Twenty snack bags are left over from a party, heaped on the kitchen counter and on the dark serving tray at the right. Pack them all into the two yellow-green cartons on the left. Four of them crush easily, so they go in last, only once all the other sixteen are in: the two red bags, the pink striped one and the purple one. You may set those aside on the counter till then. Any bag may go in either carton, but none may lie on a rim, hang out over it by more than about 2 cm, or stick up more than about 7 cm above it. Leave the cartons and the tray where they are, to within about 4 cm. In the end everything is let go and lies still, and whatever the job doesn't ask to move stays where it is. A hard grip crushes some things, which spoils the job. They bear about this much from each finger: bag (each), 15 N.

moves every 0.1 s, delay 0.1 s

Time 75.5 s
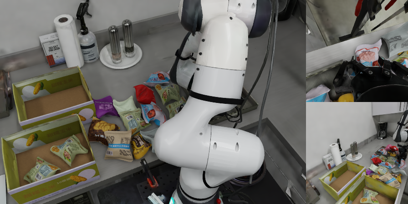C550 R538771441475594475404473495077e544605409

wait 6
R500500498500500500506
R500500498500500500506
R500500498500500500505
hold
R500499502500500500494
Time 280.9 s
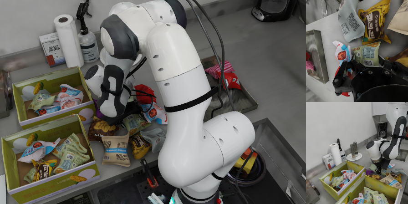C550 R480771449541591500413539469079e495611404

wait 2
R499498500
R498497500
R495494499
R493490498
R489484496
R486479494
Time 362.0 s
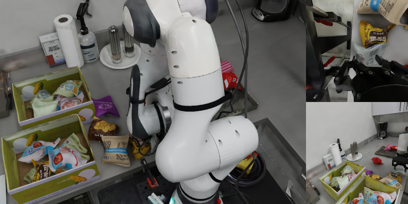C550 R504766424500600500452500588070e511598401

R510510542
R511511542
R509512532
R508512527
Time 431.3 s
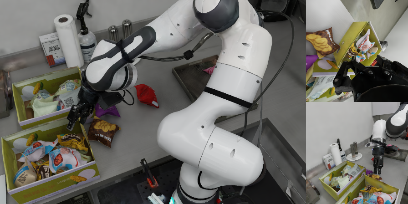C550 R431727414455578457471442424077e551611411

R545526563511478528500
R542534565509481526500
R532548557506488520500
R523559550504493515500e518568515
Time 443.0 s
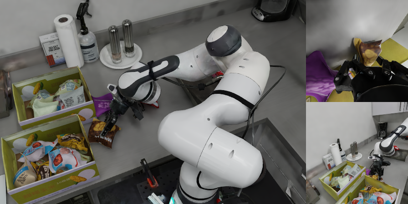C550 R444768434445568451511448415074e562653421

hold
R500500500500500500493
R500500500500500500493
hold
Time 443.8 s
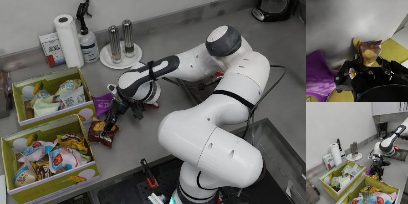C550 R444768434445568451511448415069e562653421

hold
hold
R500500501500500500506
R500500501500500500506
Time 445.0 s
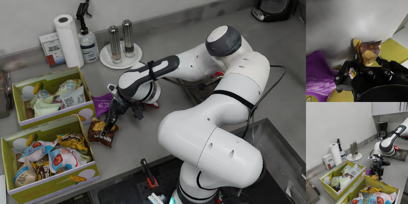C550 R444768434445568451511448415068e562653421

R500500500500500500506
R500500500500500500506
R500500500500500500506
hold
R500500500500500500493
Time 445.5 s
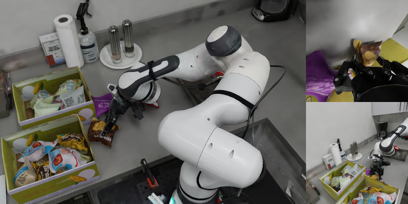C550 R444768434445568451511448415075e562653421

R500500500500500500493
R500500500500500500495
hold
hold
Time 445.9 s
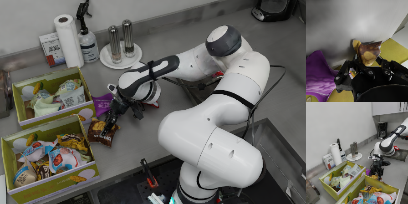C550 R444768434445568451511448415068e562653421

hold
R500500500500500500506
R500500500500500500506
R500500500500500500506
hold
R500500500500500500493
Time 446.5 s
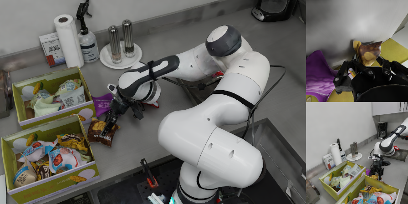C550 R444768434445568451511448415074e562653421

R500500500500500500493
hold
hold
hold
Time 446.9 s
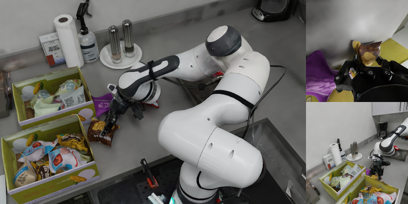C550 R444768434445568451511448415067e562653421

hold
R500500500500500500506
R500500500500500500506
R500500499500500500505
hold
R500500499500500500494
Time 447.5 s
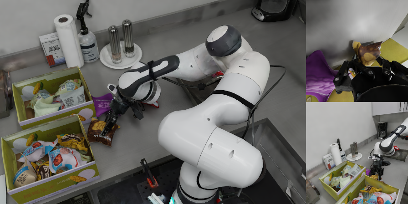C550 R444768434445568451511448415073e562653421

R500500500500500500494
R500500500500500500494
hold
hold
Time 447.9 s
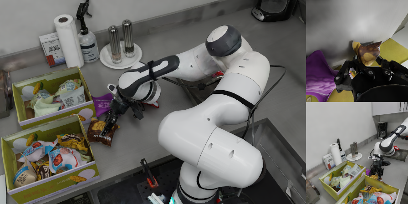C550 R444768434445568451511448415067e562653421

hold
R500500500500500500505
R500500499500500500505
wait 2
R500500499500500500494
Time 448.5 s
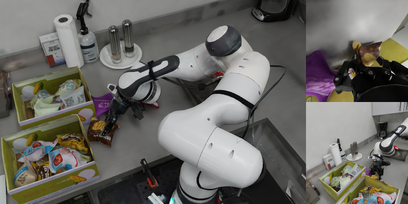C550 R444768434445568451511448415072e562653421

R500500499500500500494
hold
hold
hold
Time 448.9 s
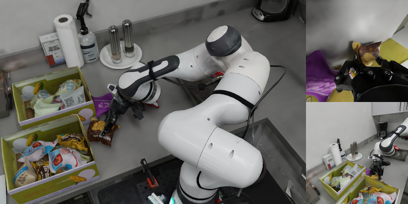C550 R444768434445568451511448415067e562653421

hold
R500499500
R500498500
R501496499
R502494499
R504489498
R505485498
R507477497
R508470497
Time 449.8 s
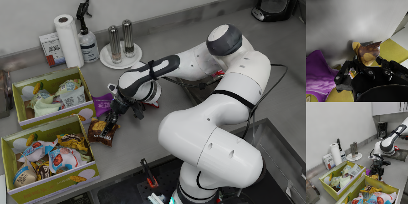C550 R445767434445568452511448415067e563651421

R510460497
R511452496
R510441496
R509432496
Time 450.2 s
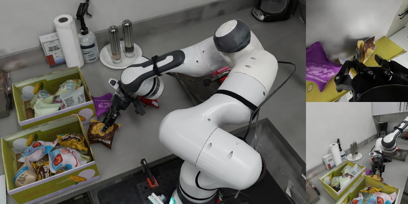C550 R447758433444568453510449414066e567645418

R508429495
R500500500500500500500
R500500500
R497509500
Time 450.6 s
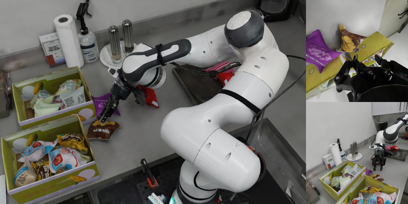C550 R448745433444569454510450414066e571637415

R493499502
R493496505
R494496505e502508501
R494496505e502508501
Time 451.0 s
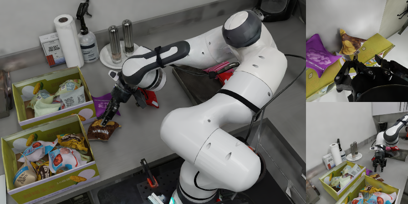C550 R448747432445569453509449414066e570637415

R494496505500500503511
R494496505500500503511
R495497505500500503508
R497499504
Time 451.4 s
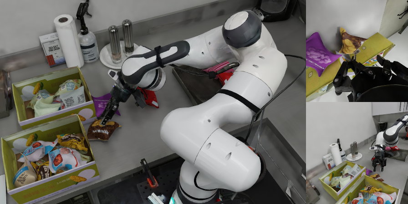C550 R447746433444569453510450414077e570637416

R499500502
hold
hold
R502499499
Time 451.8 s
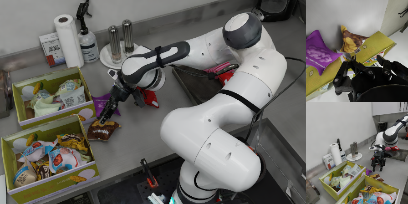C550 R446746434442568454510450414077e571639416

R502499499
R502499498
R502499498
R501500498
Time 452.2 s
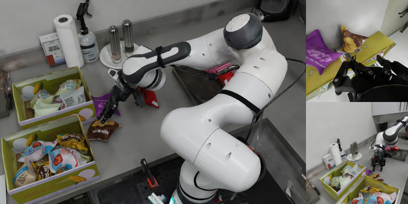C550 R446746434442567454511450414077e571640416

hold
hold
hold
hold
R501503503501503495510
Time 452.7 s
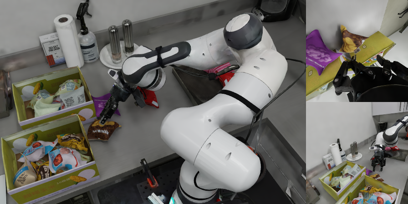C550 R446746433442567453511450414077e571640416

R501505506502506491510
R501511513505512483508
R501516519508517475500
R502519521510520470500
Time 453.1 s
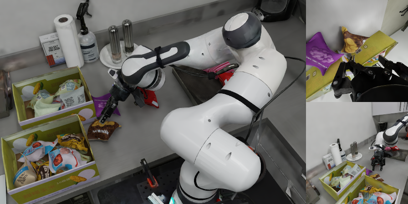C550 R446747435444570457503449414087e568637416

R503518523511521467500
R505512523511518471500
R507506522511515475500
R508500519509511483500
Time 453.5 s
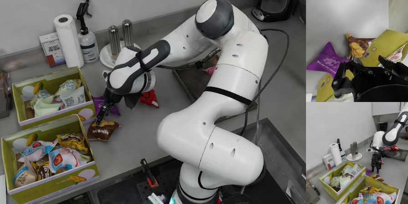C550 R445754439458585469476457413087e552625419

R508498515507508490500
R508498512504506495500
R507500508503505497500
R505501505502505498500
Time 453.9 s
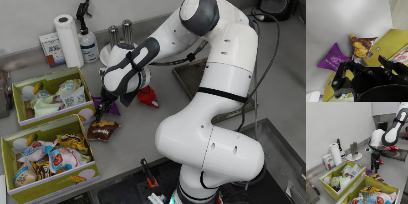C550 R446753442466591475469464412087e543618417

R503500504502504498500
R502499502502503498500
R500498501502502498500
R500498500
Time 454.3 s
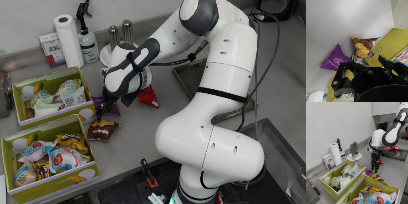C550 R447754443466591477465465413087e543617417

hold
hold
hold
hold
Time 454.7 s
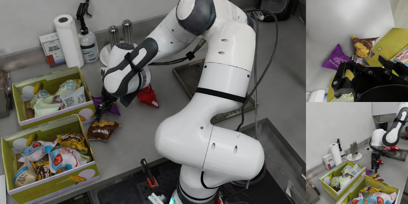C550 R447753443467592478464467413087e541615416

hold
hold
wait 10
R498504498
R498506498
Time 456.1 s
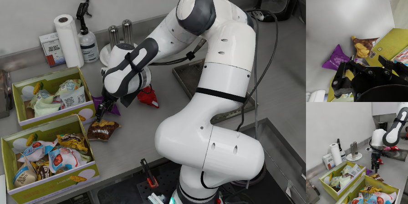C550 R447753443467592478464467413087e541615416

R498508497
R499510497
R499512498
R499512498
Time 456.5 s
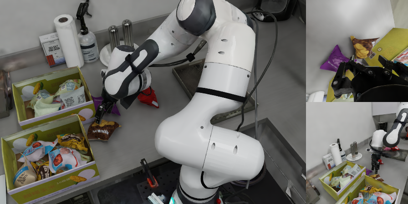C550 R447755442466591478464466413087e541617417

R499512498
R498512498
R498512499
R498511499
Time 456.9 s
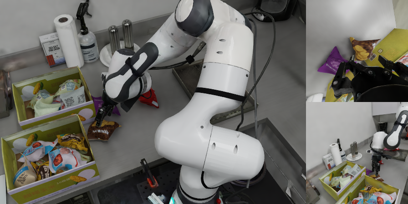C550 R447758441466591478465465413087e541618418

R498511500
R497511501
R496511502
R496512502
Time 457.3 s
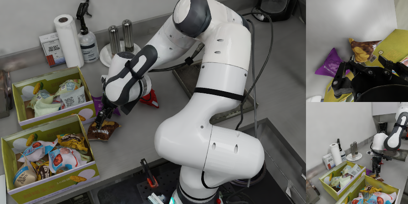C550 R446760439466591477465465413087e539620419

R495512503
R495513503
R495513503
R495513503
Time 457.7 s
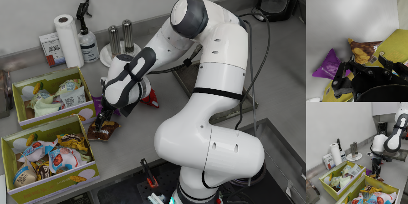C550 R445763438466591477466465413087e538621420

R496511503
R496512503
R496512502
R495513502
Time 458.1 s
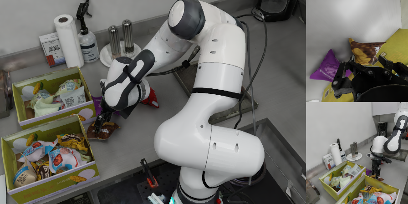C550 R445765438466591478466466413087e537623421

R495513501
R494514501
R495514501
R494515500
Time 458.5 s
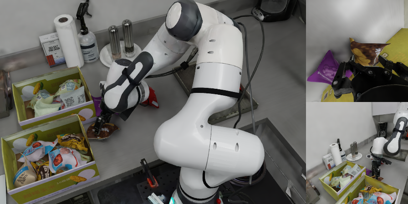C550 R444768438466591478465466413087e535625421

R494515499
R495515498
R500500500500500500500
R500500500
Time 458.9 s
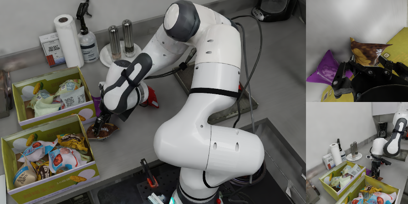C550 R443769438466591479465467412088e534625422

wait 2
R500499497
R499497495
R499496493
R498494490
R498494489
R498497489
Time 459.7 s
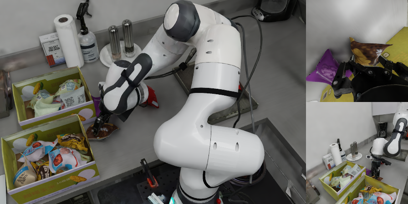C550 R442768438465591479466467412088e534625422

R498500489
R497503489
R496506489
R495508489
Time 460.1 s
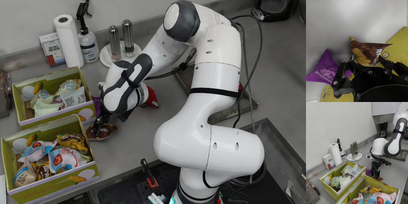C550 R442768438464591479466467412088e534625422

R495510489
R495509489
R495509489
R500500500500500500500
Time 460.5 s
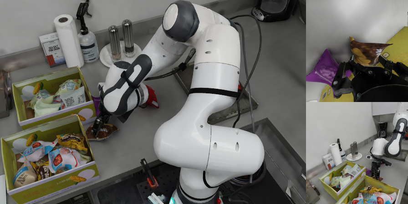C550 R442768438464591480466467412088e534626422

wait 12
R506501500500495500500
R511502500500490500500
R519502501499484500500
R525503502499479500500
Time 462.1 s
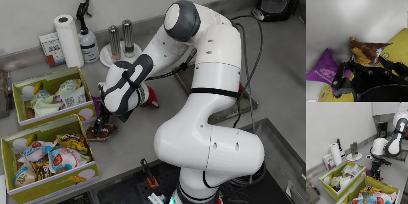C550 R443768437465591479470467410088e535626422

R529504504500476500500
R530505505500475500500
R528506504500474500500
R526506504499474500500
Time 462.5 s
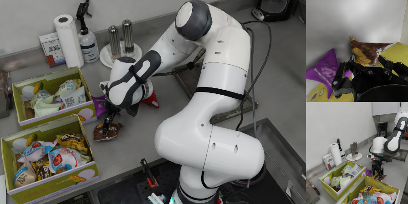C550 R450768437471591472489467406088e542627422

R522506503499474500500
R519506504499474500500
R517506504500474500500
R517506504500474501500
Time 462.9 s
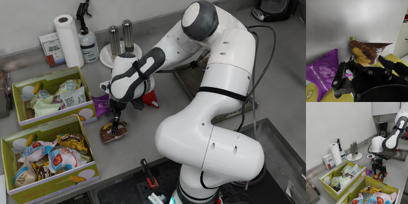C550 R457768437479591465512467406088e546628422

R517506504500474501500
R518506504499474501500
R518506504499474501500
R518506504499475500500
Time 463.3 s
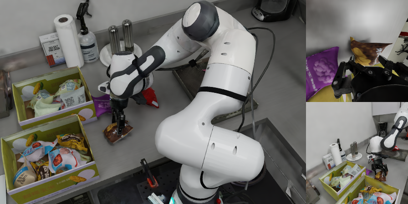C550 R461768437488592462534468412088e546629422

R514506504499481500500
R513506504499483500500
R512506504499483500500
R512506504499482500500
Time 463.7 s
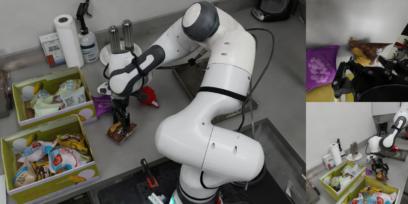C550 R464769437495591460549467419088e546630422

R513507504499482500500
R513507504499482500500
R509507504499486500500
R507506504499490500500
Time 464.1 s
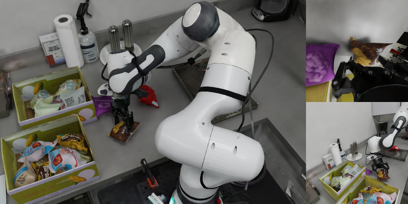C550 R467769437500591459560468427088e546630422

R504507503499493500500
R503507503499495500500
R500500500500500500500
hold
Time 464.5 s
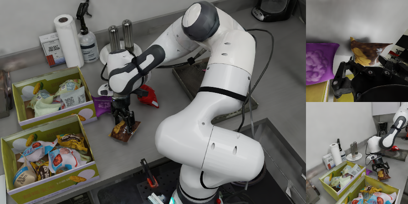C550 R468769438501591459563468429088e546629422

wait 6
R500491504
R500482508
R500465515
R500450521
R501448521
R503451518
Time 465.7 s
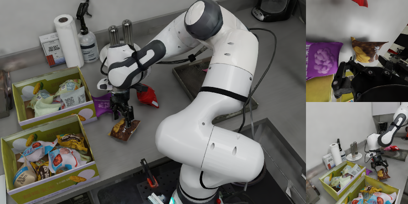C550 R467762442500592460561469428087e547627421

R504466510499497499500
R504479504499497500500
R503488500498497500500
R502492498498497500500
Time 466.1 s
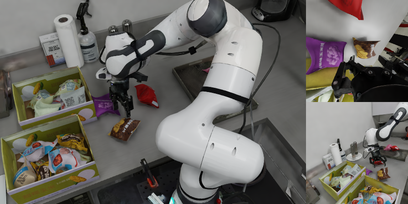C550 R467753446500592461561469427087e547622419

R502492497498497500500
R502492498498497501500
R501492499499497500500
R501493501
